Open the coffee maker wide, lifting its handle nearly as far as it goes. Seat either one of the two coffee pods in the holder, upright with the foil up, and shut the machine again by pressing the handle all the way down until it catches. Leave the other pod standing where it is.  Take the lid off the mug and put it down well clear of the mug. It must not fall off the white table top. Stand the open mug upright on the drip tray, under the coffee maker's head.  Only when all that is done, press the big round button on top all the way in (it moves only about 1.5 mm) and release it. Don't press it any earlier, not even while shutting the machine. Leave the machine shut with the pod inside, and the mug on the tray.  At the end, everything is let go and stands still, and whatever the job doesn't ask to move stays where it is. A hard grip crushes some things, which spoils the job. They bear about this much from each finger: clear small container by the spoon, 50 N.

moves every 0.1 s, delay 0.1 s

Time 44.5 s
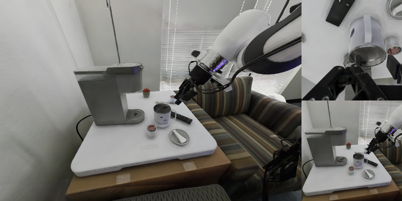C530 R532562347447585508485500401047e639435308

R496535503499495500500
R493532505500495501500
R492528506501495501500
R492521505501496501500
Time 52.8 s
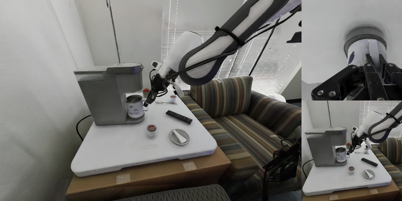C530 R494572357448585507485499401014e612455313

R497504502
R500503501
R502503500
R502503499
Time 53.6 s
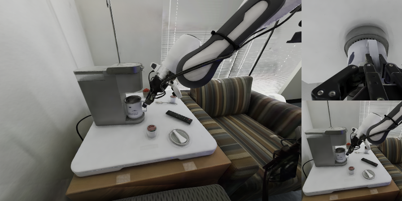C530 R492573358447585507485500401014e611457314

R503503499
R503503499
R503502499
R503502499500501500531
R503502499500501500531
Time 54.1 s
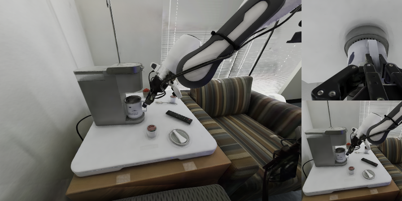C530 R492573358447585508485500401014e611457314

R503502499500501499531
R499498498500500500522
R496494498500500500513
R496492498500500501505
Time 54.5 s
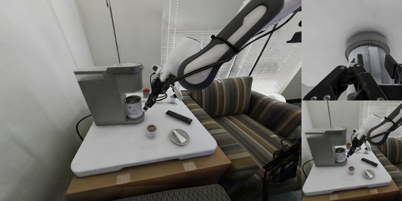C530 R494576358448585508485500401043e610458314

R497493499
R498493500
R500495500
R501496500
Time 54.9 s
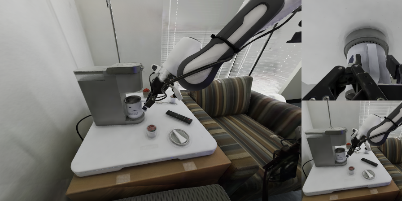C530 R493575358447585508485500401045e610458314

R502498500
R502500499
R502501499
R515485497498503499500
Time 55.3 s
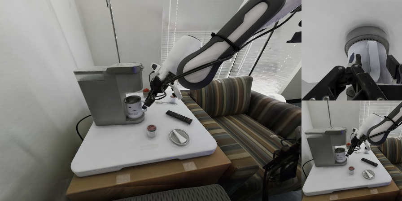C530 R492574358447584508485500401045e611457313

R528470496496505499500
R534460496492511500505
R536456495488516500505
R534458494485519499508
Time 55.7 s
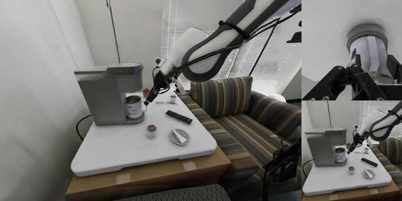C530 R497566359446584508478495403048e615451313

R530461492484520499500
R523464493482520500506
R517467494481519501500
R511471496479517502500
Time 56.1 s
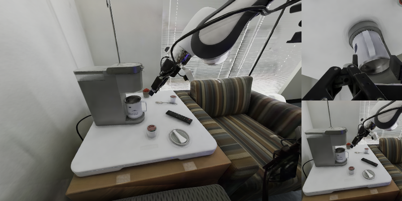C530 R504554358446584505460479411055e624442310

R507474498478515503500
R503476501477514504505
R499476503476514505505
R494476505476515506506
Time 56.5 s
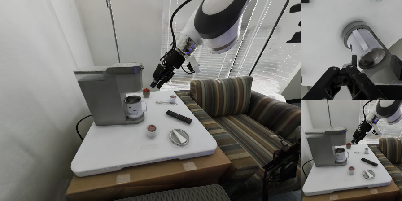C530 R507546357444583495447460425059e631439310

R490475507475515507500
R488475508475515507500
R487475509475515508500
R488474510475515508509
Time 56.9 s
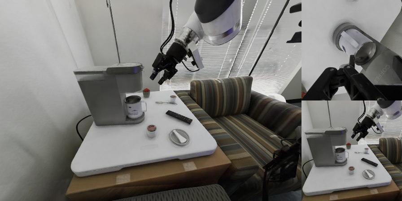C530 R507539356439578485440442445063e636439311

R488474511475515508509
R489474511475515508507
R489473512475515508500
R489473511474515508500
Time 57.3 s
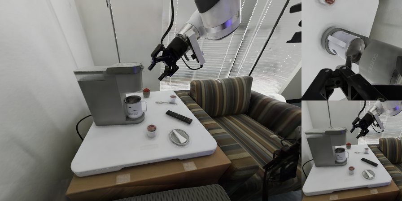C530 R505532357431569478437428470072e639441312

R489473512474515508500
R491480511481511507500
R494487511488506505500
R495493510493503504500
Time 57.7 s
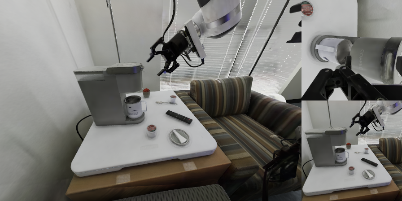C530 R503526358425560473439421493072e642443314

R496495509496502503500
R496495509497502502500
R496496509497502502500
R497496508498501502500
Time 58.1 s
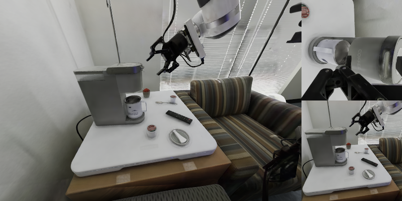C530 R502525358424558472440420497072e643444315

R498498506
R499500503
hold
hold
